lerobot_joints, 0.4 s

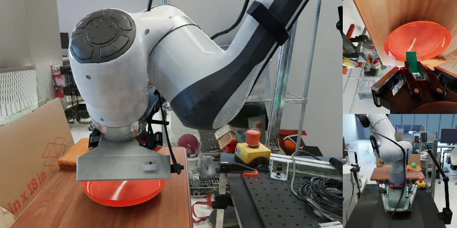R joints 55 39 -41 -119 -29 138 124, 568 16 102, 11 -68 -73, 99 16 0, 29. Camera 436 531 348, 8 -96 -28, -100 -8 0
{"j1.pos": 55.3, "j2.pos": 39.1, "j3.pos": -41.1, "j4.pos": -119.4, "j5.pos": -29.3, "j6.pos": 137.8, "j7.pos": 124.3, "grip.pos": 33}

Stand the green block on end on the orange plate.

{"j1.pos": 58.0, "j2.pos": 44.0, "j3.pos": -42.1, "j4.pos": -115.7, "j5.pos": -31.2, "j6.pos": 134.1, "j7.pos": 126.7, "grip.pos": 1}
